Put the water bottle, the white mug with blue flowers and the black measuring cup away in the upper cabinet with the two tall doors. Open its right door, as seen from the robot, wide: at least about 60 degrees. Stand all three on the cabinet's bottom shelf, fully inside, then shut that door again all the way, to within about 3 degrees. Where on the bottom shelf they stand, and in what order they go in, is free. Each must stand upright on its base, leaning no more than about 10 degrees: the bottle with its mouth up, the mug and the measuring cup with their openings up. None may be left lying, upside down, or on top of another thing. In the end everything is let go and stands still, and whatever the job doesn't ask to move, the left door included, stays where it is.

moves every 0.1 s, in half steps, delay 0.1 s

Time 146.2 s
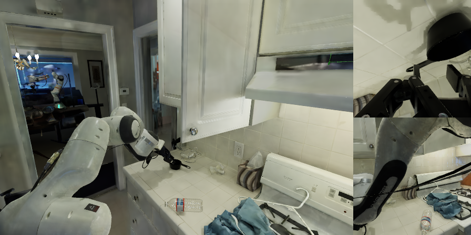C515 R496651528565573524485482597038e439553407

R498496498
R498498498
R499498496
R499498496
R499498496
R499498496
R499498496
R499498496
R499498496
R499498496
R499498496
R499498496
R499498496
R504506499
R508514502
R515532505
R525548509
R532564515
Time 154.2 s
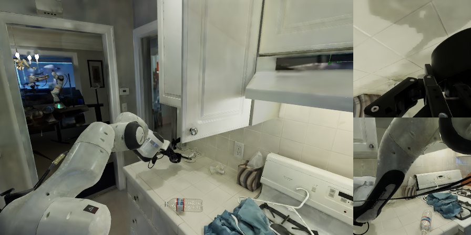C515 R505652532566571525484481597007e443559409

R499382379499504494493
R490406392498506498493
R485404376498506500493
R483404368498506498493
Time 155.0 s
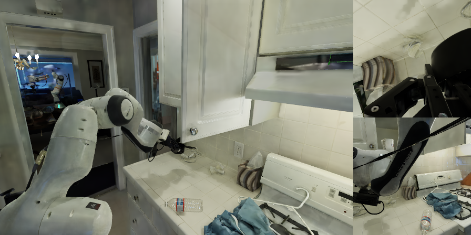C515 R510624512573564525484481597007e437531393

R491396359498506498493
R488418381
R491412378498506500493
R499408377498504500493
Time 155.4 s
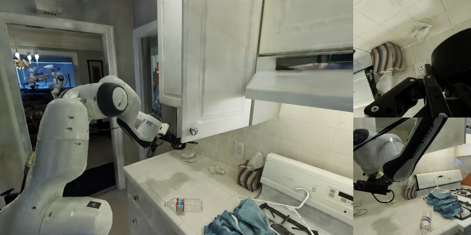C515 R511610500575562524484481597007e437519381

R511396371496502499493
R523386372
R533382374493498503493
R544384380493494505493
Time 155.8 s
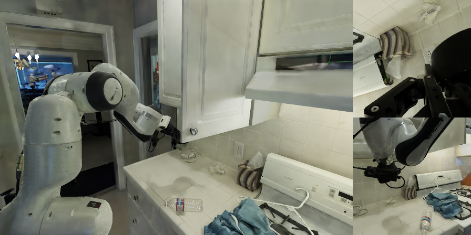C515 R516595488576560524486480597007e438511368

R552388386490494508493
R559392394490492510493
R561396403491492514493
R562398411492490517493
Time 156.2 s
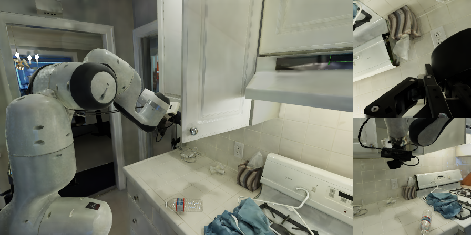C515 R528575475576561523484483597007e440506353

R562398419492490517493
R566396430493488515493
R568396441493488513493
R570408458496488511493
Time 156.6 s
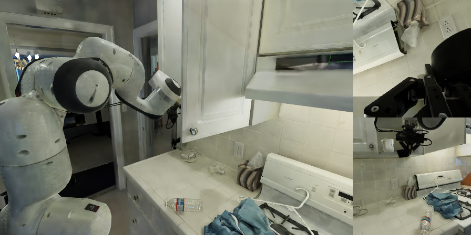C515 R541558463571566524481485597007e441504343

R571420472496490511493
R571440494496490511493
R571454513496490509493
R553476521494494507493
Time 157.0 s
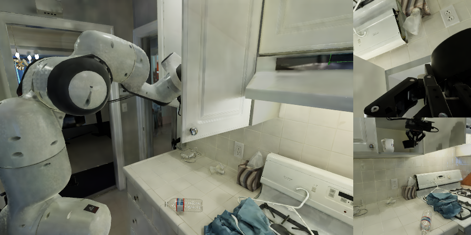C515 R553544458567569528477484596007e443504342

R555490540497494505493
R560498555497494505493
R552500552499494506493
R559504561
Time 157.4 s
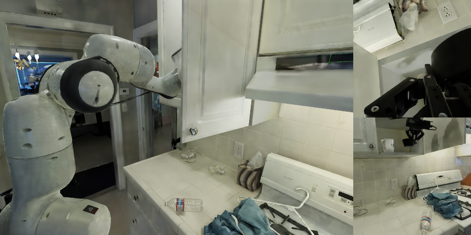C515 R561541462564571530475483595007e445506350

R563508570502496502493
R557510569
R562514574502494502493
R558516574502494502493
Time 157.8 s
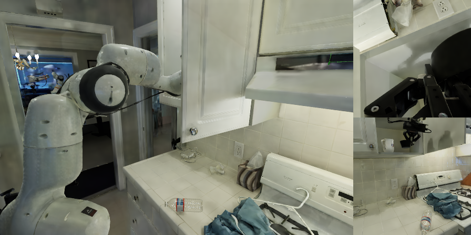C515 R569541470563571531473482595007e449511362

R550514566502494502493
R545516557502496502493
R536518551501496504493
R528518543501496504493
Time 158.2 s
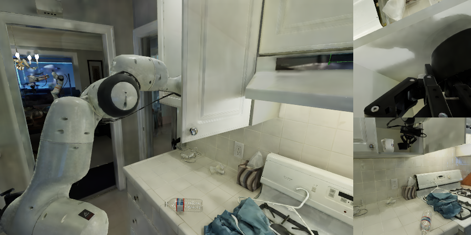C515 R577543478563570533471481594007e454517372

R520516533501496506493
R512518523501496506493
R505520515501496506493
R501522513501498506493
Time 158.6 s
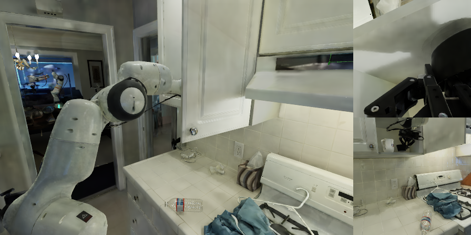C515 R581545482563569534471481594007e457521376

R499522512501498506493
R498522512501496506493
R498522510501496506493
R498518508501496506493
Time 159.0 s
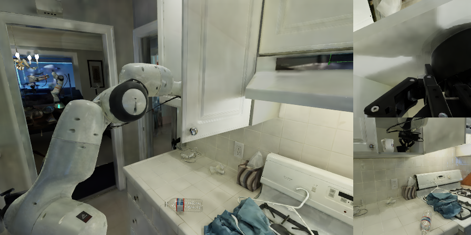C515 R581548483563570534471481594007e458522377

R498514508503498505493
R496508507503498505493
R496506507503498505493
R494506507503498505493
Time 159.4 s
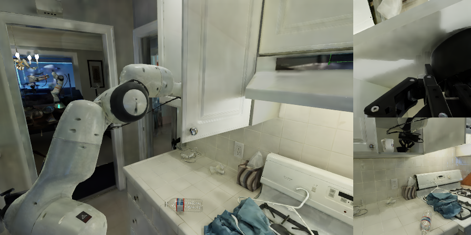C515 R582549483563570533471482594007e458523378

R494506507503498505493
R497506505
R497504504
hold
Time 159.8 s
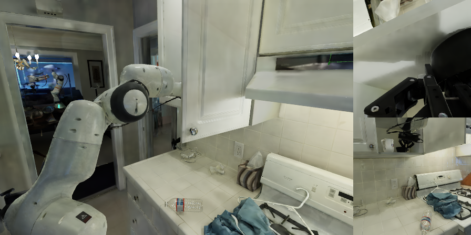C515 R581550484562571535471480593007e458523378

hold
hold
hold
R500500500500500500518
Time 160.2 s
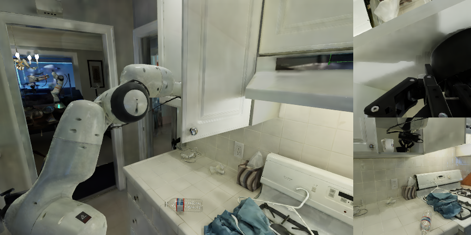C515 R581550484561571535470480593007e458523378

R500502500500500500518
R500502500500500500518
R500500500500500500508
hold
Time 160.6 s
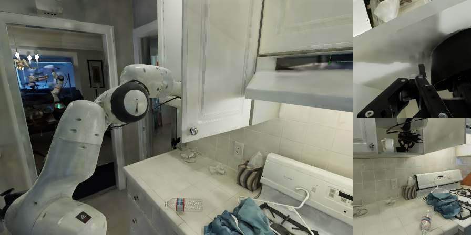C515 R581550484561571535470480593025e458523378

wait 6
R495486495
R489474492
R475454484
R460440475497500504500
R434452462496498509500
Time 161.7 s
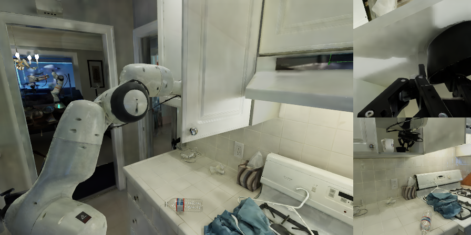C515 R580546484562570536470479593025e458522377

R413468449493498515500
R400498442492498519500
R391526436491498523500
R397542435491498523500
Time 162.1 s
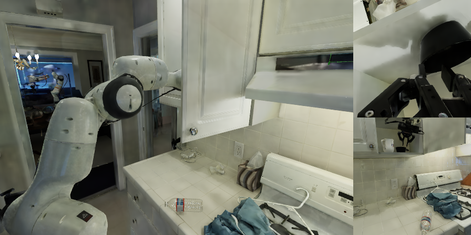C515 R572540482558573537469478592025e454518372

R399558434491500525500
R401568434493502525500
R399574434493504525500
R418558444494504519500
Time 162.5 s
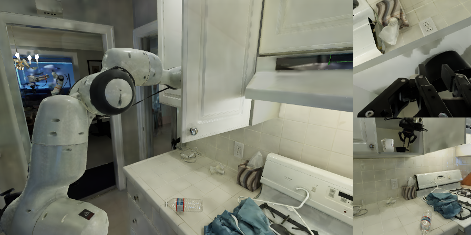C515 R561546476549580535470478593025e450512365

R420562444492504519500
R418566442492504521500
R415576439491506523500
R430560446492506517500
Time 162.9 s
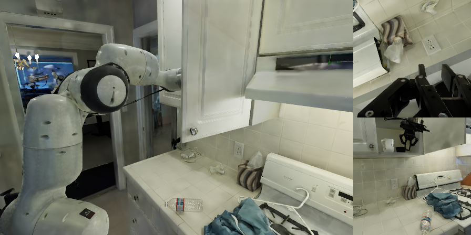C515 R552554472542584533472478593025e447509360

R431566447492508517500
R432572445490508516500
R426584442490510520500
R437568448491508514500
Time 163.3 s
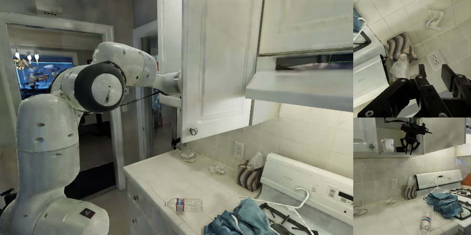C515 R546562468536588530475478594025e446508356

R439570448491510514500
R440574446491510514500
R438586444488512516500
R445572450489510514500
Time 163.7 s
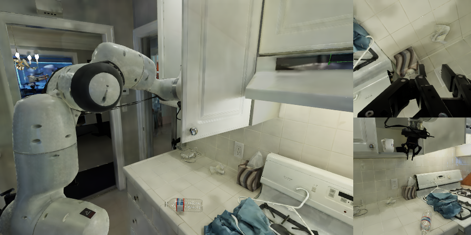C515 R540573465530592526479480596025e445507354

R445574450489510514540
R443576449489510514540
R440586446488512516540
R447570452489510512540
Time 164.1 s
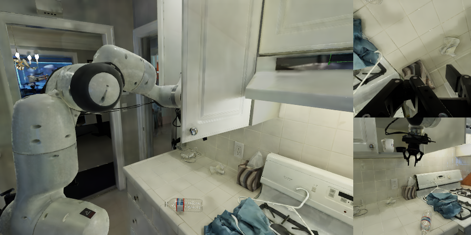C515 R536583461525595520483484597041e445507354

R445572452489510512538
R444576454491510512530
R441586451489510514521
R450572457491510512513
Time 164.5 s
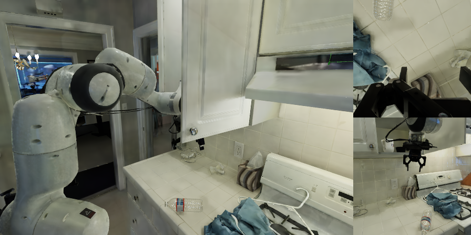C515 R531594457520597515487488598075e445507354

R449574461491510512500
R451578463491510512500
R447590462491512512500
R456576468494510509500
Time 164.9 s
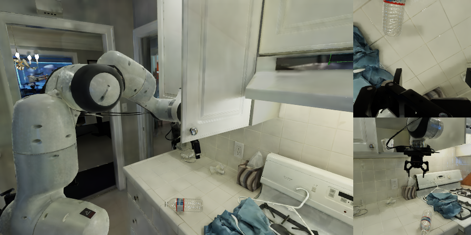C515 R525604452515598509489492599083e445507355

R458580469494510509500
R456584466492510509500
R452592463492512511500
R460576469494510507500
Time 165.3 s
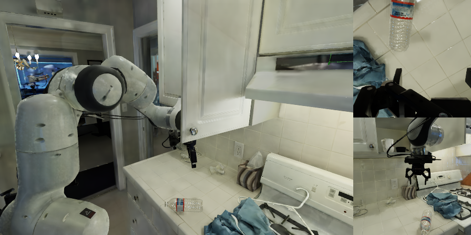C515 R521615449511599505492496600083e445508357

R460578469494512507500
R458582469492512507500
R454590466492512509500
R460576469494510507500
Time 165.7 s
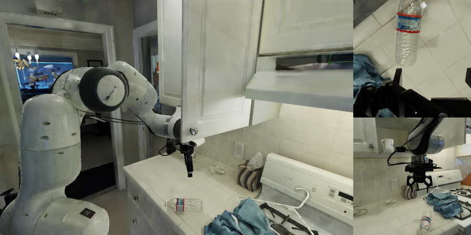C515 R516626446507600501495499600083e446509360

R461576469495512505500
R464570468495512505500
R463566470495512505500
R465560470495510503500
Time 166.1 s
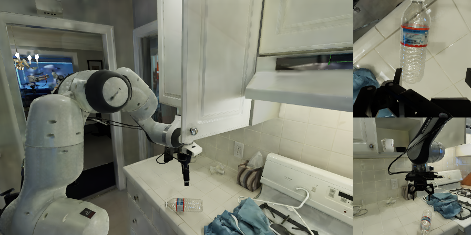C515 R512637444504600498498502600083e446511364

R471550473495510503500
R472542476495508503500
R476534479498508502500
R477530481498508502500
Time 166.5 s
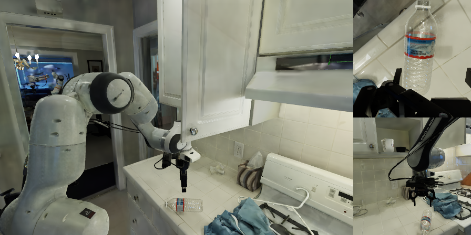C515 R510644442502600495499505600083e447512367

R478526479498508502500
R478526479498508502500
R478524479498508502500
R478524479498508502500
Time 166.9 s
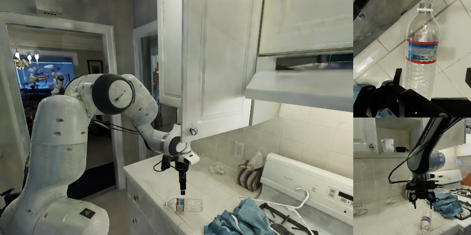C515 R509647441501600494500506600083e447513368

R479520481500506502500
R483514484500506500500
R485510485
R485506483
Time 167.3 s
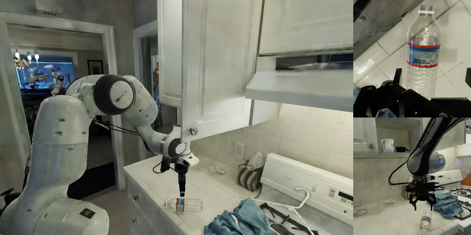C515 R508649441501600494501506600083e447514369

R485506483
R485506483
R485504485
R488500489
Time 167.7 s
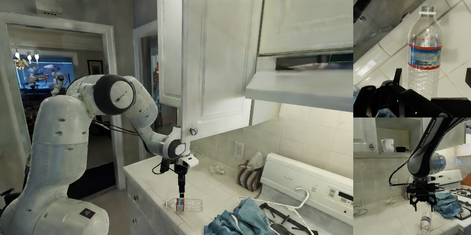C515 R507650440501600494502506600083e447514369

R491494492
R495490495
R498490498
R500492498
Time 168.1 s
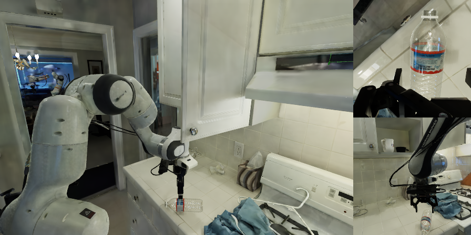C515 R506650439501600494503506600083e447513368

R500496498
hold
hold
hold
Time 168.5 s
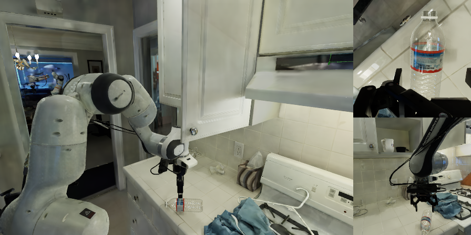C515 R506649439501600495503505600083e447513367

hold
hold
R502512500
R502524498
R502544498
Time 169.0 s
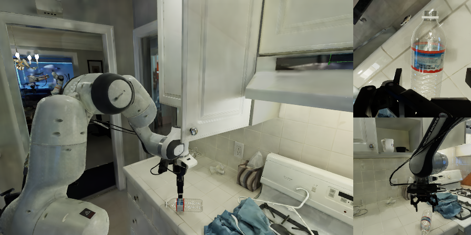C515 R506649438501600494503506600083e447513368

R504564499
R506582501500502500500
R508594502
R507596504
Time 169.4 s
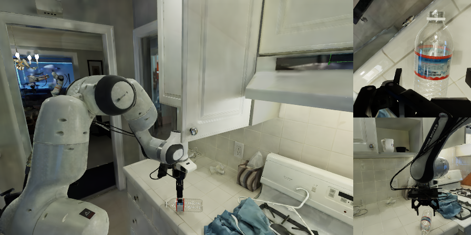C515 R505656437502600493503507600083e448515371

R509594504
R509580506502502502500
R511566508
R512544511
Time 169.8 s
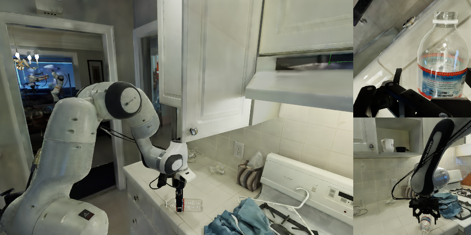C515 R505667435501600492505508600083e450519377

R513526515
R513516517504498501460
R513512517504498501460
R511512517504498503460
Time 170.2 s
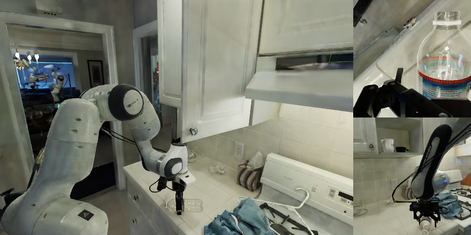C515 R505670435502600492506508600075e451521379

R511512515504498503460
R512512513504498503460
R509514508502498500460
R505512503500498500460
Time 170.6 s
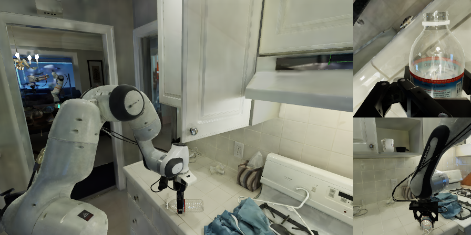C515 R506670437501600494505506600061e452521379

R502512500498498500460
R500512500
R498512498
R498512498
R498512498
R498496498
R498480498
R498454498
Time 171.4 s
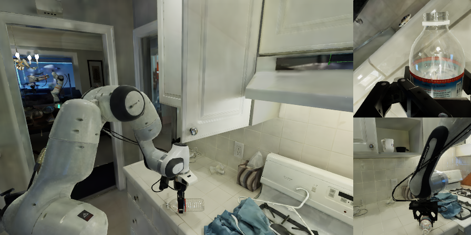C515 R507670438501600495505505600061e452521379

R497428495
R495414493
R492408488
R489426483
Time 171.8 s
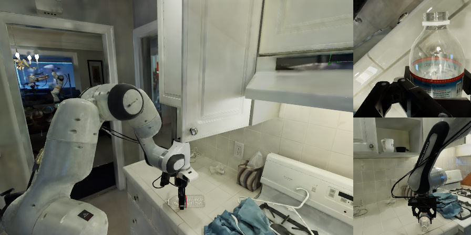C515 R508665439501600495504505600061e451520378

R488448481
R488468479
R486480477494504499490
R486484477494504499490
